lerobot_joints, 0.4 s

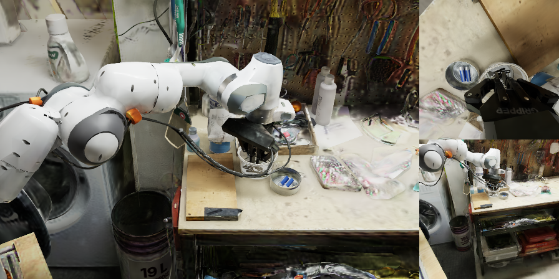R joints 1 46 3 -64 1 110 -21, 760 44 36, -1 3 -100, -39 92 3, 16. Camera 117 -809 913, 40 70 -60, 87 -50 0
{"j1.pos": 0.9, "j2.pos": 46.1, "j3.pos": 2.6, "j4.pos": -63.7, "j5.pos": 1.2, "j6.pos": 110.4, "j7.pos": -21.3, "grip.pos": 19}

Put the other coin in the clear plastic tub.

{"j1.pos": 2.3, "j2.pos": 46.5, "j3.pos": 1.7, "j4.pos": -62.2, "j5.pos": -0.2, "j6.pos": 109.7, "j7.pos": -19.0, "grip.pos": 34}
